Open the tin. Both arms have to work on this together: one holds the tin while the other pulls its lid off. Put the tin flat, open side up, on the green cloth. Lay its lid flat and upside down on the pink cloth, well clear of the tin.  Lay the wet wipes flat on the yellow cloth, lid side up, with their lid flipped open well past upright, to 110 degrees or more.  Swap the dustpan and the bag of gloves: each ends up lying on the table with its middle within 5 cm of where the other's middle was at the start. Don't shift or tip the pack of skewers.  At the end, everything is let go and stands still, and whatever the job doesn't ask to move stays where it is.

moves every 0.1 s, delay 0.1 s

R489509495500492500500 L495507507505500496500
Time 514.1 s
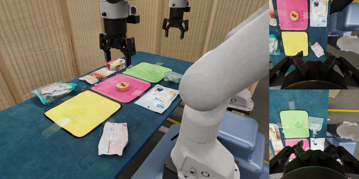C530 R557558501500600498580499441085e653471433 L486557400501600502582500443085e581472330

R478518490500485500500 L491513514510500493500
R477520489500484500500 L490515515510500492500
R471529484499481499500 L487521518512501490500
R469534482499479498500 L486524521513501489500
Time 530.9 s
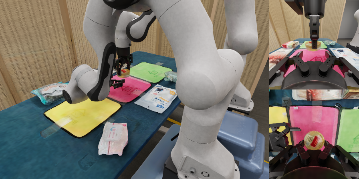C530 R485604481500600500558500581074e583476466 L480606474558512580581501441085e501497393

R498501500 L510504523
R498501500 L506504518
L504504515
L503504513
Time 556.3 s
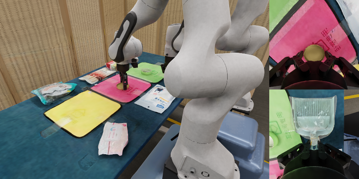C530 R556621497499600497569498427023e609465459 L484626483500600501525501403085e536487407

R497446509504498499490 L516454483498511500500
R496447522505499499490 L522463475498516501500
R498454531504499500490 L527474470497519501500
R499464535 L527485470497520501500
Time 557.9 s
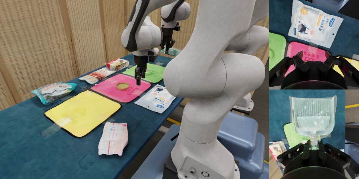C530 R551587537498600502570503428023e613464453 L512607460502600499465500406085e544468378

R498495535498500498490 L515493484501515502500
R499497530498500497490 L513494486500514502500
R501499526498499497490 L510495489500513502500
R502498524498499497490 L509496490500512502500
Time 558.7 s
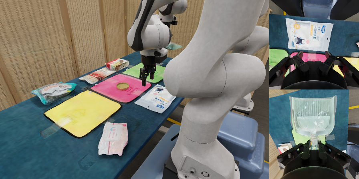C530 R549581550497600501570503428023e613465463 L520605453501600500448500414085e546465370

R504503517499500496490 L504497495500508501500
R504503517499500496490 L504497495500508502500
R505503516499500496490 L504497496500507502500
R505504513499500497490 L502498497500506502500
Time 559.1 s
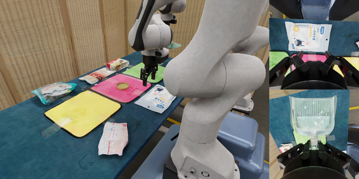C530 R549580553497600500570502429023e613465465 L521604452501600500445500417085e546465368

R506505511499500497490 L500498499500505501500
R506506509500500496490 L499498499500504501500
R506506508500500496490 L498499500500504501500
R506506508500500496490 L498499500500504501500
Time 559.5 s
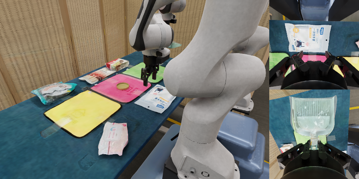C530 R549580554497600500570502429023e613465466 L522604451501600500444500417085e547465367

R506506507500500496490 L498499500500503501500
R504505507499501497490 L498499500
R502504505
R500502503
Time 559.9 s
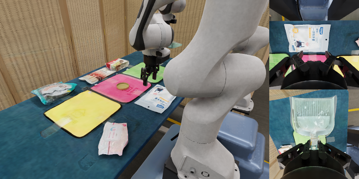C530 R550581555500600500570500429023e613465468 L522604451501600500441500419085e547465367

hold
hold
R500498498
R500498498
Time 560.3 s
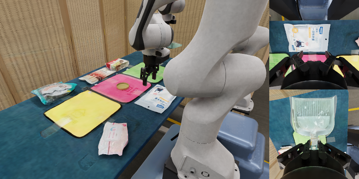C530 R550582556500600499570499428023e613466470 L521604451500600500441500419085e546465367

R500498498
R500498498
R500498498
R500498498
R501498498
R501498498
R502498499
R502499499
R502499499
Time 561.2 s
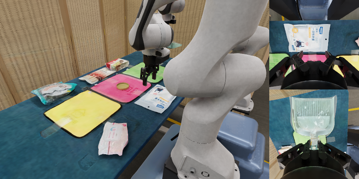C530 R550581556500600499570500429023e613466470 L521604451500600500441500419085e546465367

R502500499
R501501498
R501501498
R501502498
R501502498
R501501499 L510512500
L520523501
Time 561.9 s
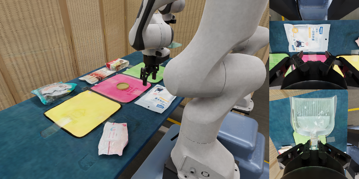C530 R550581556500600499570499429023e613466469 L521604451501600500441500419085e547465367

L528533502
L533541503500500500500
L534547505
L532549506
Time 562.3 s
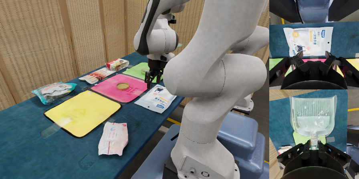C530 R550581555500600499570499429023e613466469 L530611450500600501439500421085e548466372

L523551506
L515553506499497499500
L507546506499497499500
L502540506499497500500
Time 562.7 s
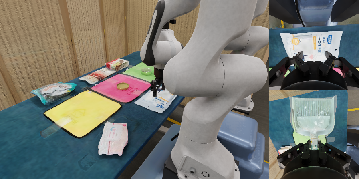C530 R550581555500600500570499429023e613466469 L536623450500600501439500421085e548469382

L500533508
L499528510
L500522510
L499520509499497499500
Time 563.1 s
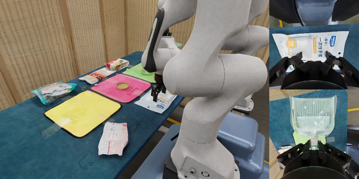C530 R550581555500600500570499429023e613466469 L536628450499600501438500421085e548472388

L505519517499497499500
L511519526499497499500
L519519537499497499500
L527520544498497499500
L532520548498497499500
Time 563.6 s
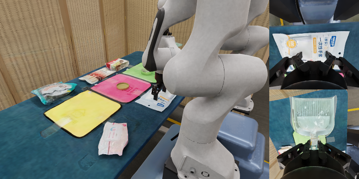C530 R550581556500600500570500428023e613466469 L538628456499600502438501421085e549473391

L535521549497497499500
L530522541497497499500
L529522540497497499500
L529522541497497499500
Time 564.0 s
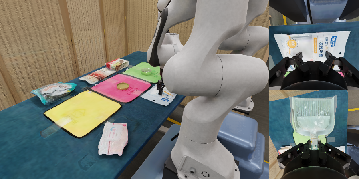C530 R550581556500600500570500428023e613466469 L547627468499600503439502421085e552476396

L525522535496497499500
L528522538496497499500
L530523541497497499500
L527523536497497499500
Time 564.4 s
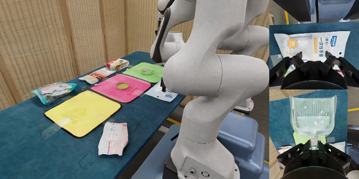C530 R550581556500600500570500428023e613466469 L552627476500600502439502421085e554479399

L529523539497497499500
L530523540497497500500
L527523536497497500500
L529523539497497500500
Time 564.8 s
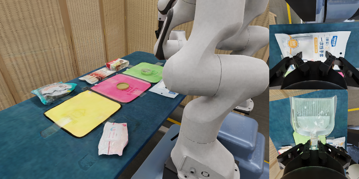C530 R550581556500600500570500428023e613466469 L560627487500600502440502420085e557483404

L530523541497498500500
L526523537497498500500
L528523539497498500500
L529523541497498500500
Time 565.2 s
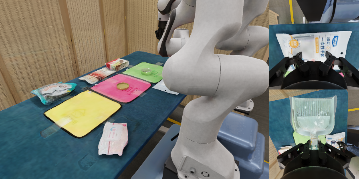C530 R550581556500600500570500428023e613466469 L566627497500600502440502420085e560487409

L526523536497498500500
L519524527497498500500
L512524516497498500500
L507523508497498500500
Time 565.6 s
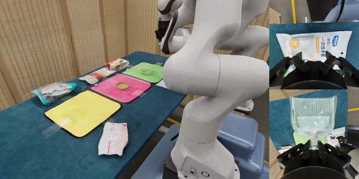C530 R550581556500600500570500428023e613466469 L572627505500600502440502420085e562491412

L505523504497498500500
L503509502497498500500
L501495502498498500500
L496481497498498500500
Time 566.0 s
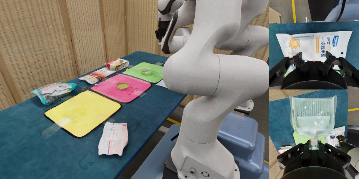C530 R550581556500600500570500428023e613466469 L572627505500600502440501420085e562491412

L490468492498498500500
L480457484498498500500
L472451475498498500500
L466450468498498500500
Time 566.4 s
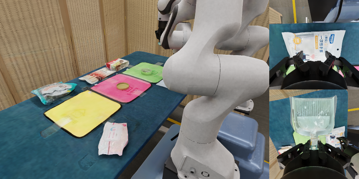C530 R550581556500600500570500428023e613466469 L568617505500600502441501419085e560486407

L465451463
L475467470
L486482478
L496497486
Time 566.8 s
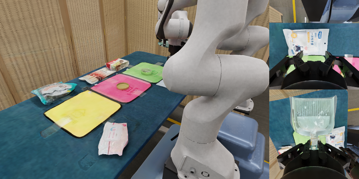C530 R550581556500600500570500428023e613466469 L559603498500600502443501418085e556478398

L501506492497501499500
L502509495497501499500
L502508497
L502506499
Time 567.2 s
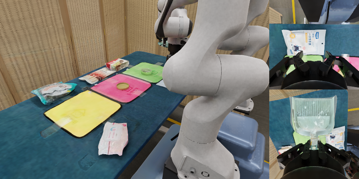C530 R550581556500600500570500428023e613466469 L559603496500600501443501418085e555476396

L502505501
L501504502
L500503503
L500501504
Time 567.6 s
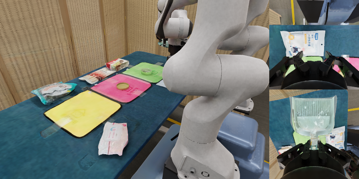C530 R550581556500600500570500428023e613466469 L559604494500600499442499419085e555476396

L500499504
L501498504
L502499503
L502499501
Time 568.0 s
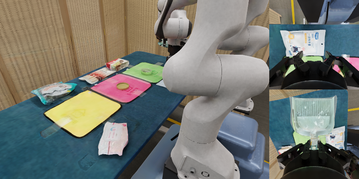C530 R550581556500600500570500428023e613466469 L559604496500600500442500418085e555477397

hold
hold
hold
hold
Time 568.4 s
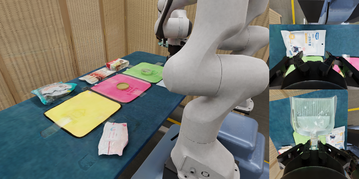C530 R550581556500600500570500428023e613466469 L559604496500600500442500418085e555477397

L490498489500497500500
L479496479500493500500
L469493468500490500500
L472492468501491501500
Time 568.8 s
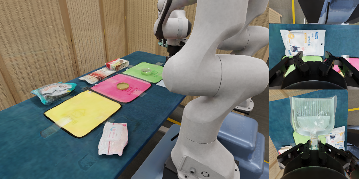C530 R550581556500600500570500428023e613466469 L556605494501600498445499417085e554476396

L470487464502490501500
L471484461503488501500
L469483458503487501500
L476486464503489501500
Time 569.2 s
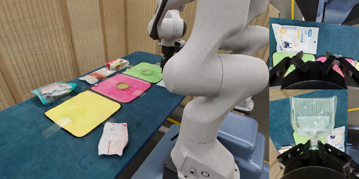C530 R550581556500600500570500428023e613466469 L547603486501600497453498412085e552473391

L474486463503489501500
L473487462503488501500
L470487459503486501500
L475489465503489501500
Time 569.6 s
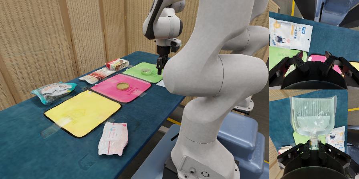C530 R550581556500600500570500428023e613466469 L540601478501600497460498408085e550470384

R492505488 L474488464503488501500
R484509477 L474488462503488501500
R477513467 L470488459503486502500
R480511470 L476490465504489502500
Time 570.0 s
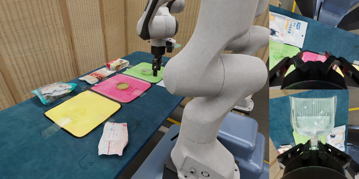C530 R547583552499600499571500429023e612466468 L531599469502600497471497404085e548467377

R479511468 L475490463504488502500
R480510468 L475491460504486502500
R478511465501501500490 L472492456503484502500
R483508472 L477493463503487502500
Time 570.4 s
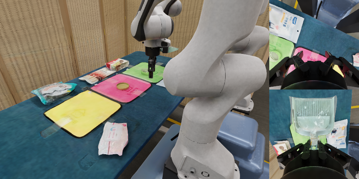C530 R540587542499600499571499430023e611466467 L523598460503600498483498401085e547466370

R484508469 L477493462503486503500
R484509466 L477494461503485503500
R482510461 L475496457503483503500
R487507469 L482496465503487502500
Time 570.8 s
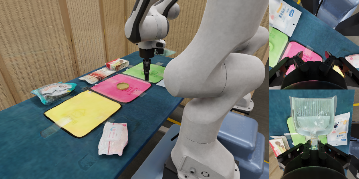C530 R534590533499600498572500430023e610466466 L516597451504600498497498400085e546464363

R489507466 L482497464504486502500
R491506464 L484498464504485502500
R490507459 L482499460504482502500
R494504468 L487499467503486502500
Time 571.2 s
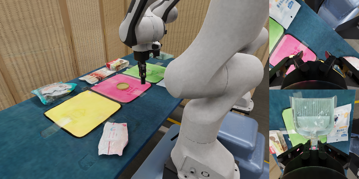C530 R529593523499600497572499430023e609466464 L509597443505600500511499401085e546464358

R496503465503501499490 L487499467503486502500
R498502463503501499490 L488499467503485502500
R499503457503501499490 L486501464504483502500
R501500466503502499490 L490500470503486502500
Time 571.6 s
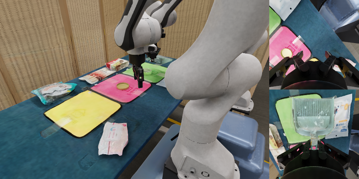C530 R526596512499600497572499431023e608465462 L505598435506600501525499403085e546464353

R503500464504502499490 L490501468504486502500
R504500463504502499490 L491501468503485502500
R504501458504502499490 L489502465504483502500
R505500467504502499490 L493501472503486502500
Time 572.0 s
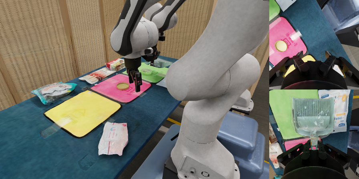C530 R524598500499600496572498431023e608465458 L500599428506600503539500408085e547463350

R506500465504501499490 L493501471503486502500
R506500464504501499490 L492501470503485502500
R506501458504502499490 L490502467504483502500
R506500468504502499490 L493501472504486502500
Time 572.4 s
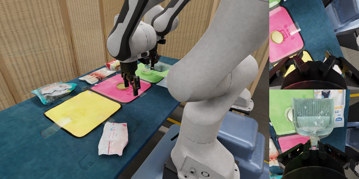C530 R524600489499600496573498431023e609465453 L496601421507600504551500414085e548464347

R507500466504502499490 L493502471504486502500
R507500464504502500490 L494502470503485501500
R507501459504502500490 L492502468503483501500
R507500469504501500490 L495501474503486502500
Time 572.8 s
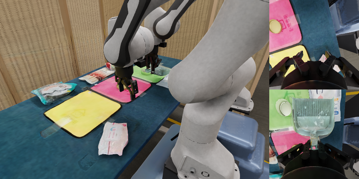C530 R524601477500600496573498431023e610465449 L492602413507600506563500422085e548464344

R507500467504501500490 L494502473503486502500
R507501466504501500490 L494502472503485502500
R506502460504502500490 L493503469503483501500
R506501469504502500490 L496502475503486502500
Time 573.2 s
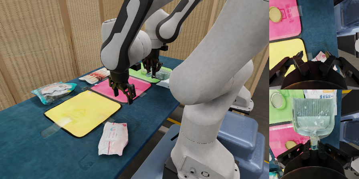C530 R524602466500600496573498432023e611465446 L488603406507599508573500432085e549464343

R506503468504502500490 L496502474503486502500
R506505467504501500490 L495502474503484502500
R506507462504501500490 L493503471503482501500
R506506470504501500490 L496501477503486501500
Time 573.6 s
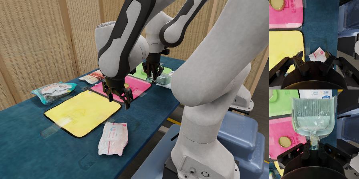C530 R525604455500600497573498432023e612465443 L484605398507599510583500444085e549464342

R505513472503501500490 L494503472503484501500
R504520476503501500490 L491504468503481501500
R504520483 L494504472503483501500
R503526485 L492505470503481501500
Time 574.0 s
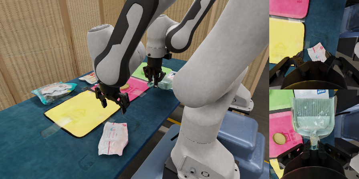C530 R526607446499600501573501431023e610465444 L479605390506599512590500457085e550464341

R501528489 L493506471503481501500
R500528491 L493507473503481500500
R499522491496501499490 L497506481502486500500
R499519490495501499490 L498507484502488500500
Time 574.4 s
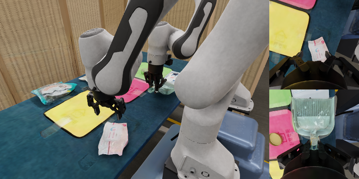C530 R527614444499600503573503431023e604466453 L475606381504599515596500472085e550464339

R498516493497501499490 L498507488501489500500
R496513495 L498508488501489500500
R495511494 L498508488500490500500
R494509493 L498508489500491500500
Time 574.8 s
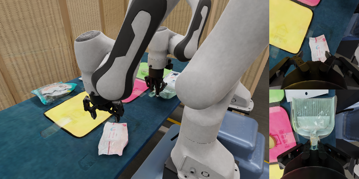C530 R528619443500600500572500431023e598468461 L474607378504599517598500480085e550464339

R493507494 L498507489500491500500
R493507495 L497507490500492501500
R493507496 L496506490500492501500
R494506496 L497506492500493500500
